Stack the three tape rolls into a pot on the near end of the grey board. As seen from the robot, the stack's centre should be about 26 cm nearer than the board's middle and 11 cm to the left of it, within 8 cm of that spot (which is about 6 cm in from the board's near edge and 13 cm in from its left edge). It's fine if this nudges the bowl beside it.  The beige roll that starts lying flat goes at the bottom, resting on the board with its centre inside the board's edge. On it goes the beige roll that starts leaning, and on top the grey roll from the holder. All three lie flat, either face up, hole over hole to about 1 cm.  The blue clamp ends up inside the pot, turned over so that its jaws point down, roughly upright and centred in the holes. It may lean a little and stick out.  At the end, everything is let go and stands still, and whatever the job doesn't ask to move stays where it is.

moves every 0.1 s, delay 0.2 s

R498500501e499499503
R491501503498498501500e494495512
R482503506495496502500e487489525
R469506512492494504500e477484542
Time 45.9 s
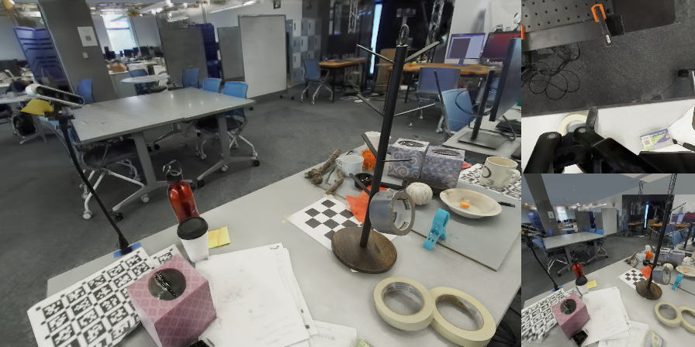C527 R590547279504599489414498450087e682455218

R457511519489492505500e464480558
R448519526487491505500e449479571
R442531534486491503500e434483579
R439545543487491502500e419490583
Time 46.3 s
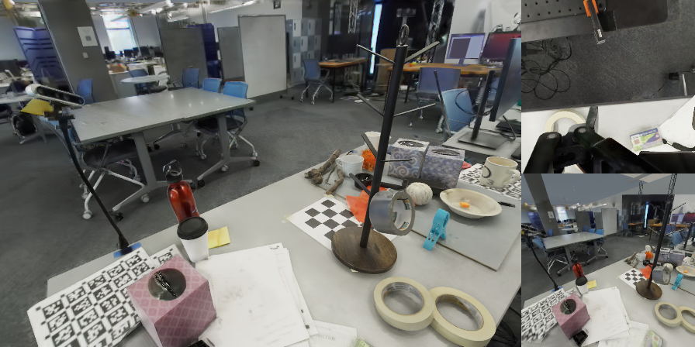C527 R584549282501599484416492446087e678453226

R440559551489492499500e406501581
R444573558493492497500e396513573
R451582563497492494500e391525563
R458588567502491493500e391536551
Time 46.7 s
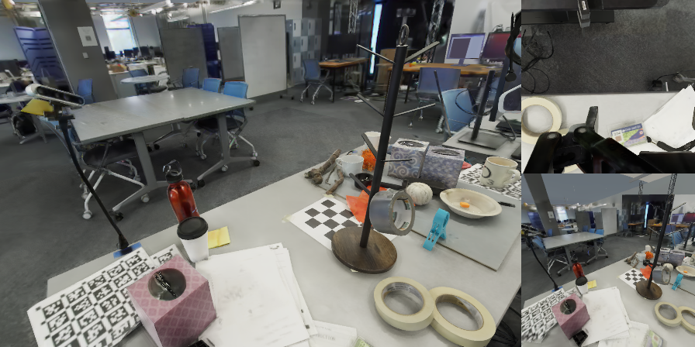C527 R571561293501596473421485441087e659450246

R466588569506490491500e394545537
R474583570510489490500e400552523
R480573568512488490500e410555512
R483561564513488491500e422554503
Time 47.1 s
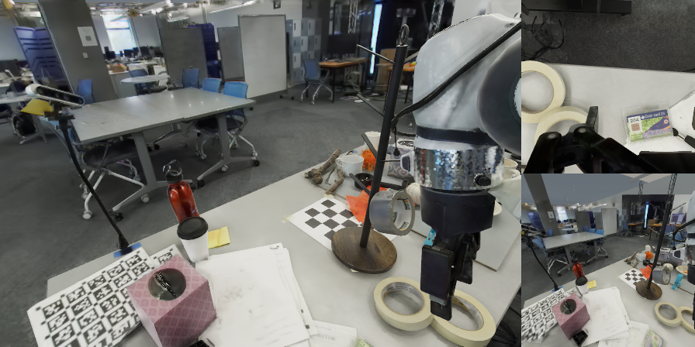C527 R562587311510596475425491435087e631457260

R485547557512488492500e436550498
R487534548511489494500e451542495
R488521535508491496500e466531495
R490510523505494498500e479519496
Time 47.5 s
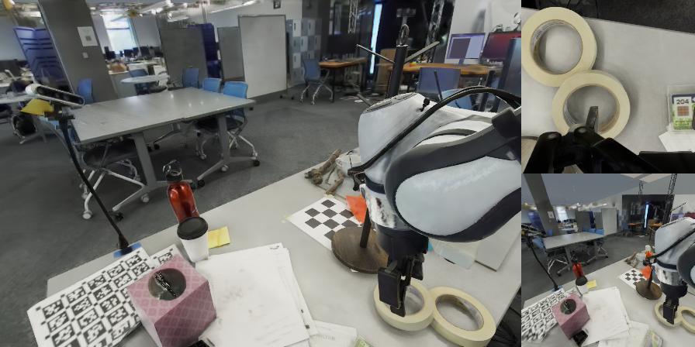C527 R560606327522597488432507427087e610471262

R491502514502497500500
R492498509
R494496506
R495497504
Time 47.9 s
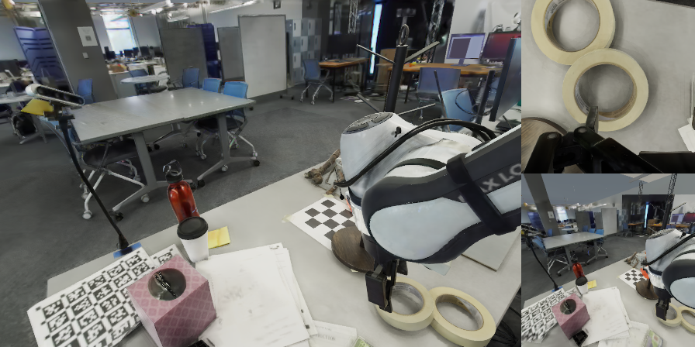C527 R559611333526596495436513424087e603477262

R495498503
R496498502
R498499501
hold
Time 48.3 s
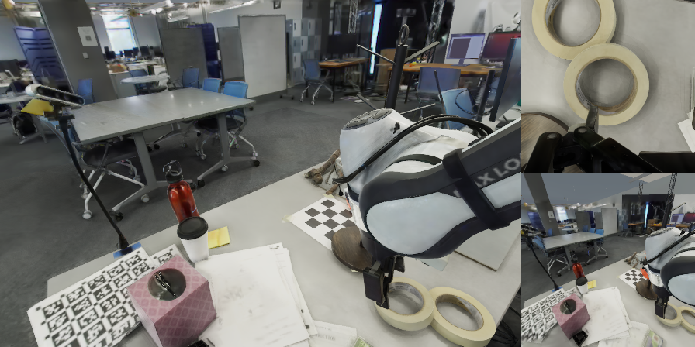C527 R558610334525597495436512424087e603477262

hold
hold
hold
hold
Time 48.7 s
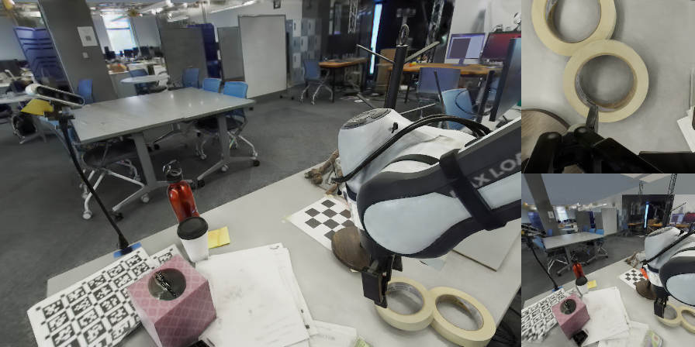C527 R557610334525597495436512424087e603477261

hold
hold
R501505498500498500467
R503510496499497500467
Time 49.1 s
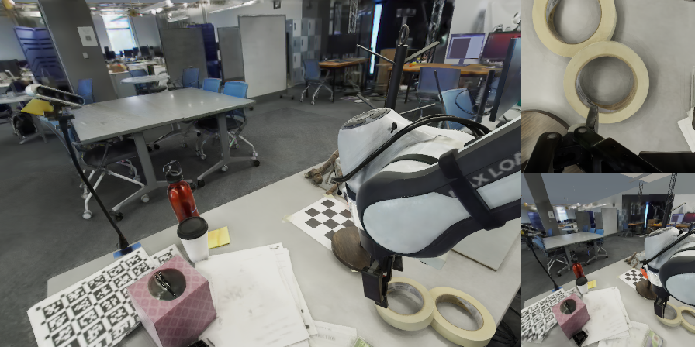C527 R557610334525597495436512424087e603478261

R507522492498493500469
R509531488498491500478
R508530489498492501487
R507530491499494501500
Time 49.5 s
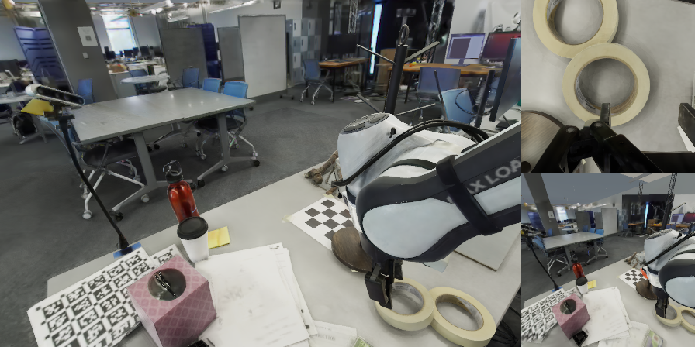C527 R558612333526596494440512421062e602479261

R506527494499495502500
R505524495500496503500
R503518497500497503500
R503516498500499503500
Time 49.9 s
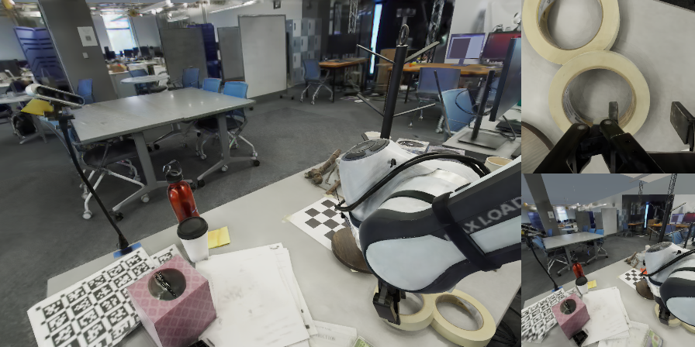C527 R561620331528596494445511417054e599482261

R502514498500500503500
R502514499500500503500
R502514499500500503500
R501513499501500503500
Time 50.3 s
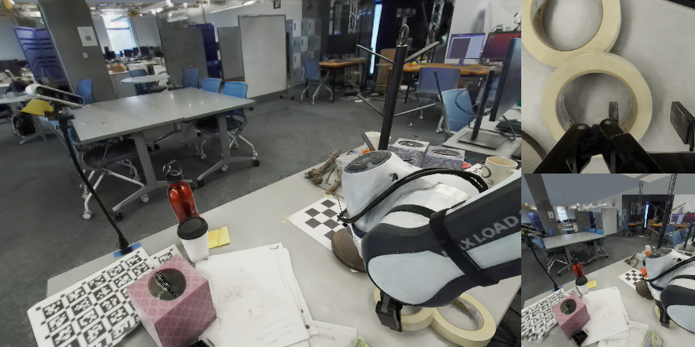C527 R562624330529596494447511416054e598483262

R501512499501500503500
R501512498501500503500
R501509498500500503500
R500507498500500503500
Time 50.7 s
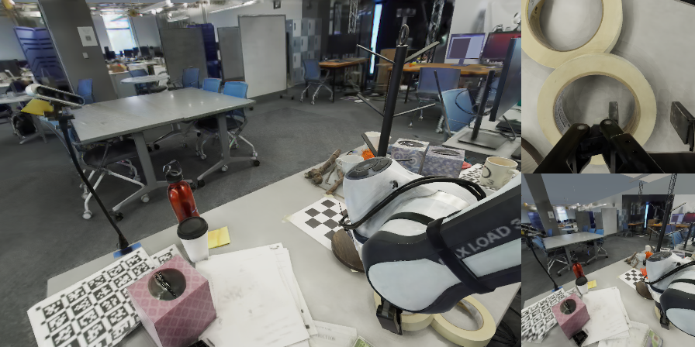C527 R563627330529596494447511416054e597485262

R500505499500500503500
R499504499500500503500
R499504499501500503500
R498504499501500503500
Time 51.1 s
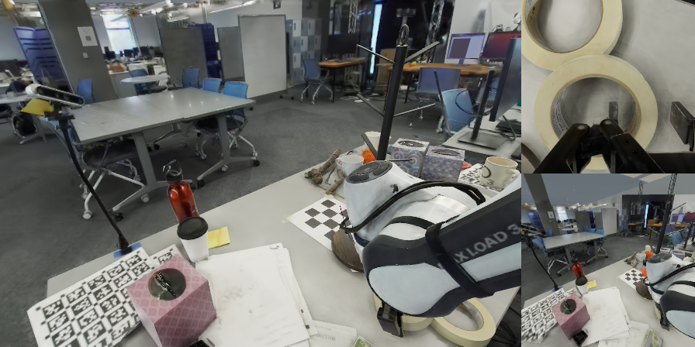C527 R563628330529596494447511416054e597485263

R500503498
R501501498
R501498498
R500497498
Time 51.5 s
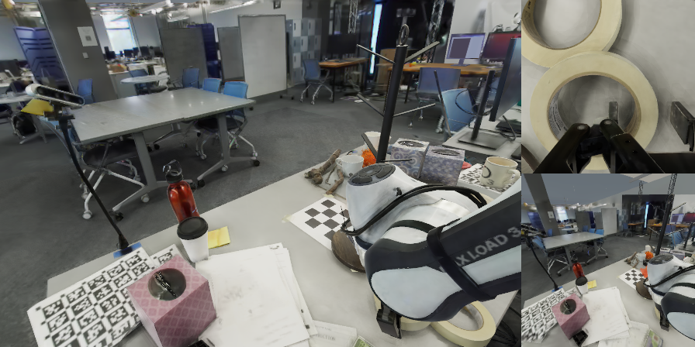C527 R563630330527596495447510416054e597485263

R500496498
R500496498
R500497499
R501498500
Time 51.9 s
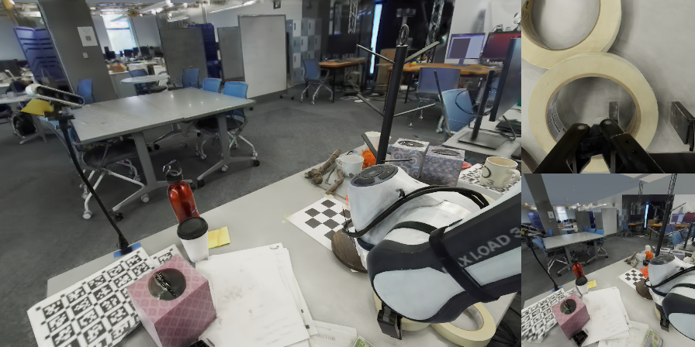C527 R563630330526596495446510416054e597485264

hold
hold
hold
hold
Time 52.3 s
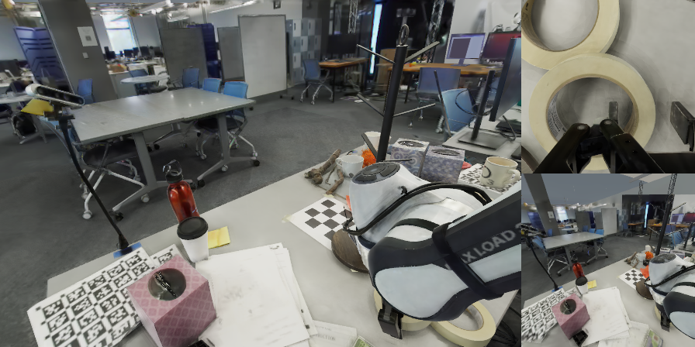C527 R563629330526596495446510416054e598484263

hold
R500500501500500500460
R500500501500500500460
R500500501500500500460
R500500501500500500460
R500500500500499500467
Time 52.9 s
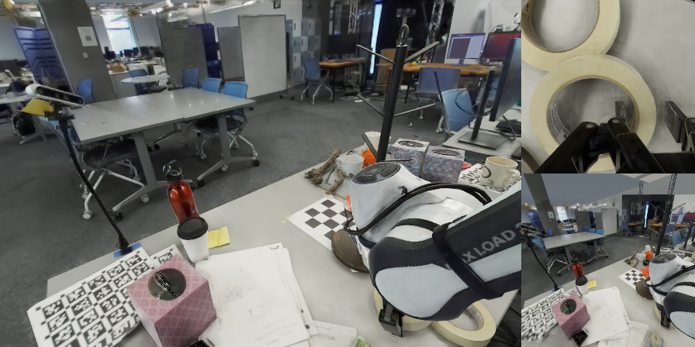C527 R563629330526596494446510416038e598484263

R499500500500499500476
R499500500500499500481
R499500500500500500481
R499500500500500500481
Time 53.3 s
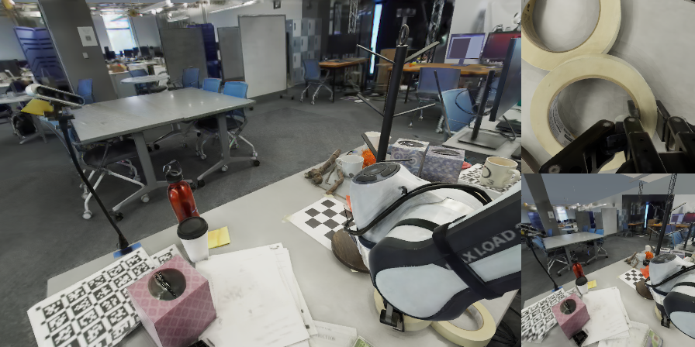C527 R563629330526596495446510416019e598484264

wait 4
R499495500
R499490500
R505478499500502502490
R511467498501503503490
R528470495503508507490
R542476491504511511490
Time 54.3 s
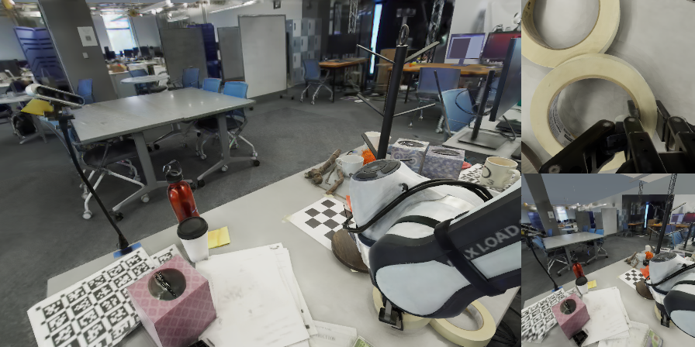C527 R562627330525597495446509416019e599482263

R540485489504510510490
R542491484503511511490
R537493484503511512490
R530494488502509510490
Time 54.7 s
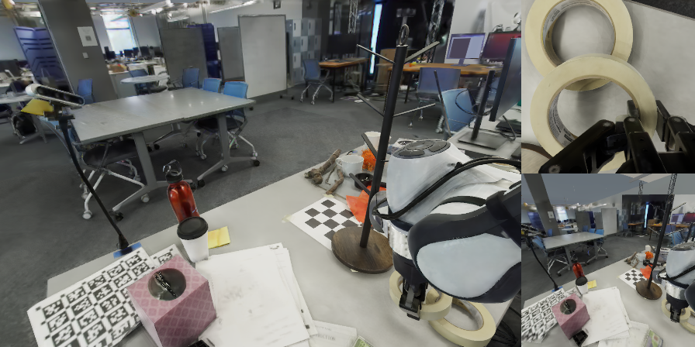C527 R571621330516599497439508421019e607474263

R528496489502508509490
R523497491501508509490
R520499492501507508490
R515498494501505506490
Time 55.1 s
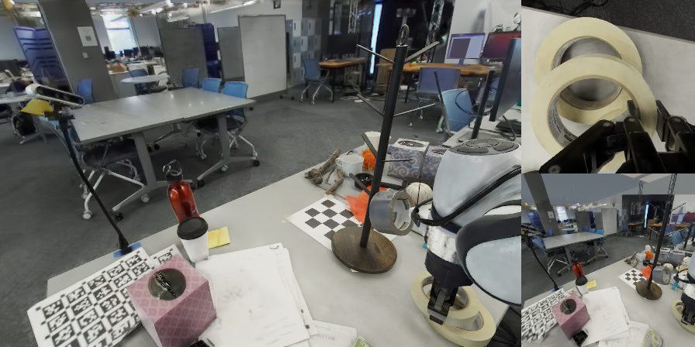C527 R579621328508600499433505426019e613468263

R510501496501504505490
R506503497501503504490
R506505497500503504490
R507506499500503503490
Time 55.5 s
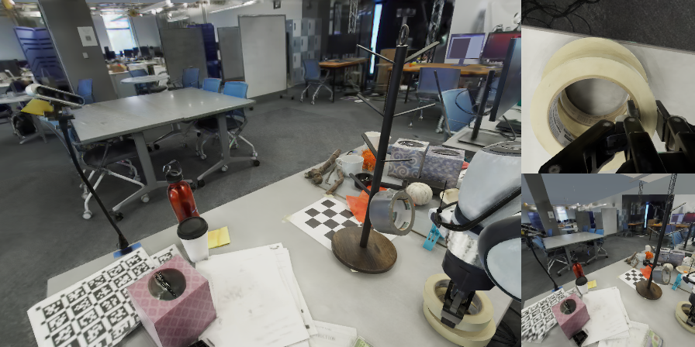C527 R583622326503600500429502429019e616467264

R507506500501502503490
R505506501
R504507501
R504506501
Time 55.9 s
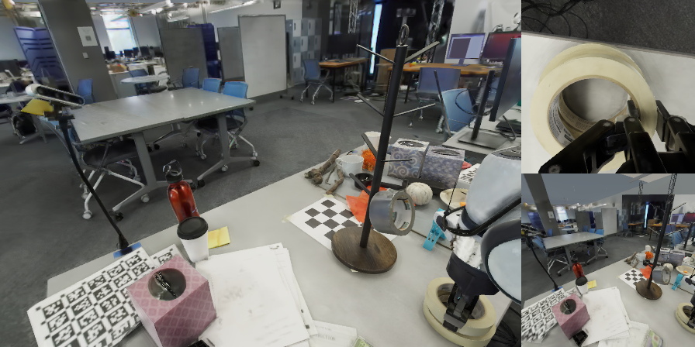C527 R584623325500600500428500430019e616467265

R504505502
R504505503
R504504503
R504504503
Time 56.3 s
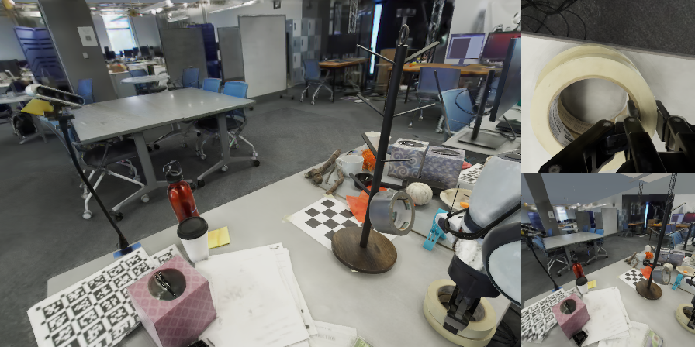C527 R584624325499600500429500430019e616467266

R504504503
R503504502
R502502502
hold
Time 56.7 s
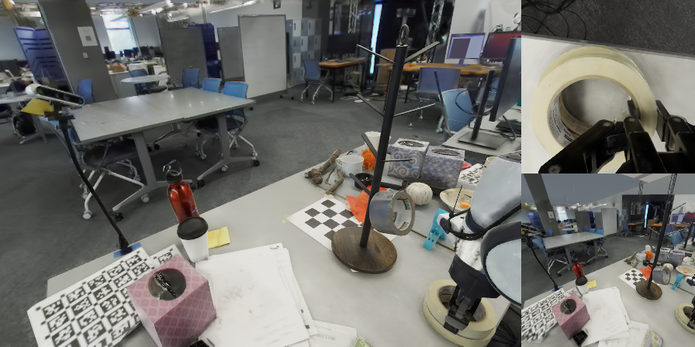C527 R585624325499600501428500431019e616467266

hold
hold
R500500501500500499521
R500500501500500499521
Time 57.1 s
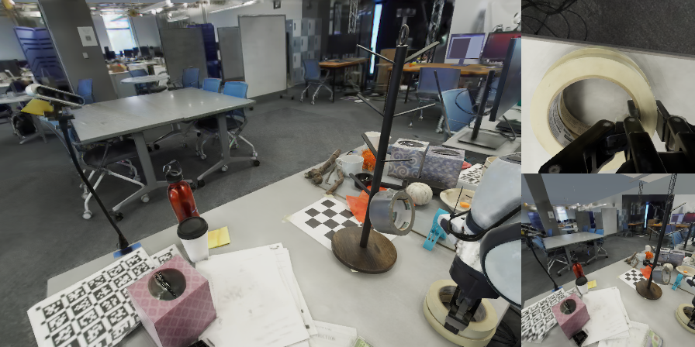C527 R585625326499600501428500431019e616467266

R500499501500500499521
R499499500500500499514
R498504499500500500505
R498509498
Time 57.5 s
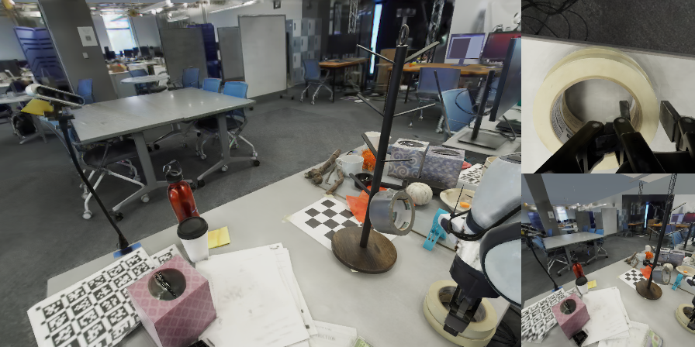C527 R586625326499600501427500431037e616468266

R498516498
R497521498
R497520500
R498517501
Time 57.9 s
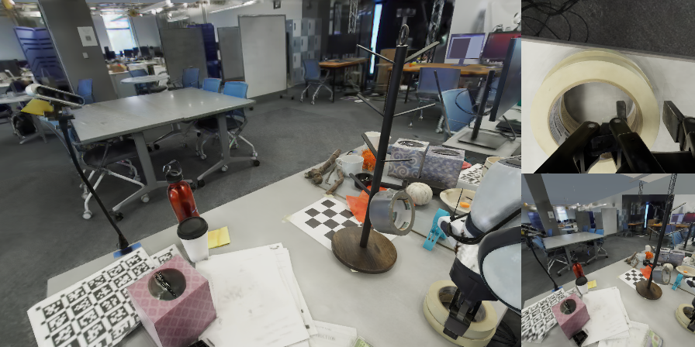C527 R586627325500600501428501431040e614469266

R498511502
R497506502
R496502502
R496500501
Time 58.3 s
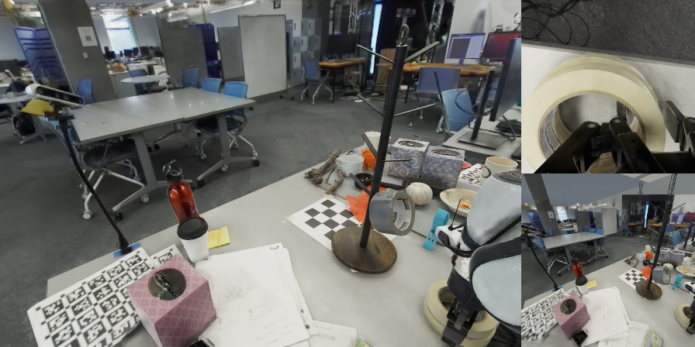C527 R586631325501600501428501431040e612472268

R496500500
R497500500
R499500500499500501460
R499500500499500500460
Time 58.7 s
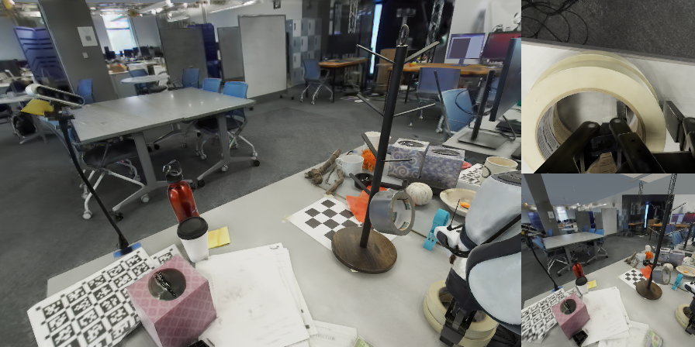C527 R585632325500600501428501431040e611472269

R500499500500500500462
R500499499500500500472
R500500498499500500478
R500500498499500500478
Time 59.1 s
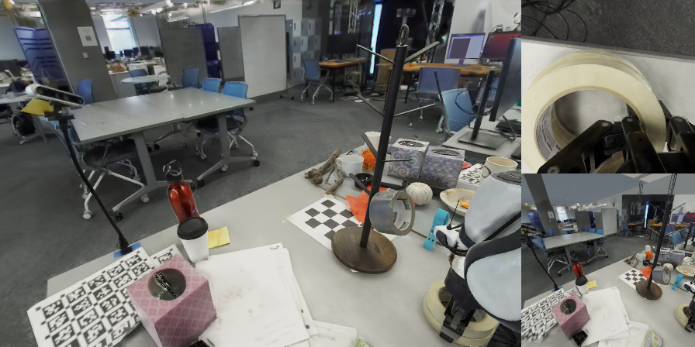C527 R585632326499600501428500431022e612472270

R500500498499500500478
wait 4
R500494498
R500488499
R508477506
R517466515500501500490
R526468525
R534475528501502500490
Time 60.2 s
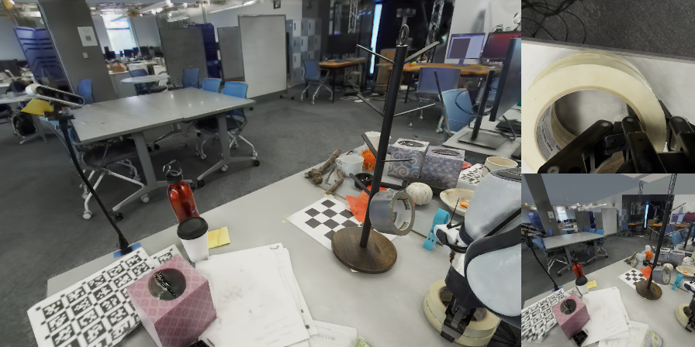C527 R586630326499600500427499431022e613471270

R538485528
R540492529500502499490
R540495531
R539496533
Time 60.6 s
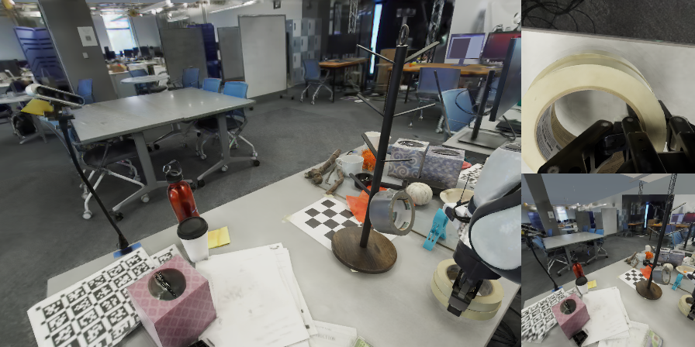C527 R594625335499600501426500433022e617469271

R537496536500501499490
R536498538
R536499539501501499490
R536501540
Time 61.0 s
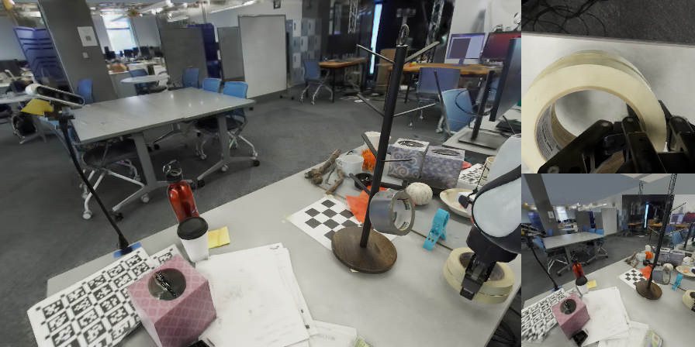C527 R606625344499600500424499435022e621469276

R537501540501501499490
R537501540
R537501540500501498490
R537500541
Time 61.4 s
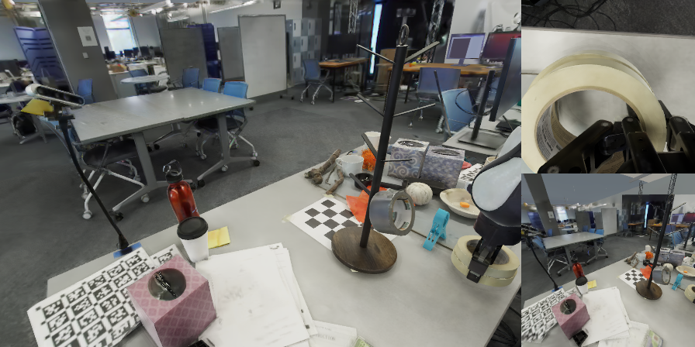C527 R616625354498600500423499436022e624470282

R535500539501501498490
R535498539
R534496536
R528496531
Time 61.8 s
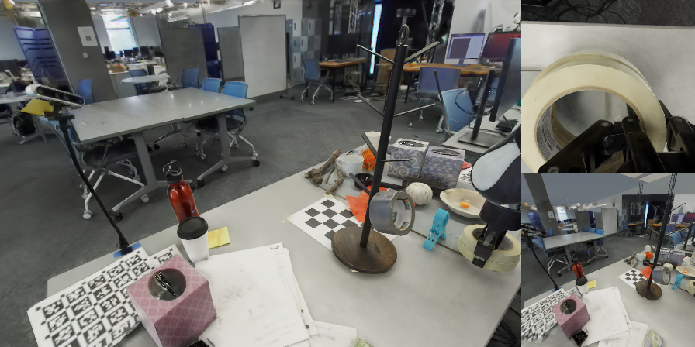C527 R626625364498600500422498438022e627473288

R525497527
R521498523
R519500521
R515500516
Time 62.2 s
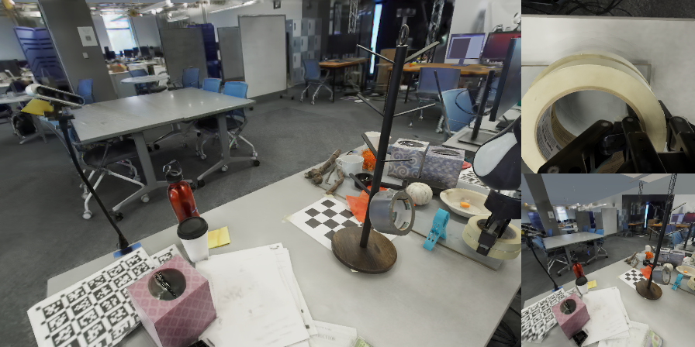C527 R634624372497600501421498439022e629475292

R512504512
R509506509
R507508508
R506509508
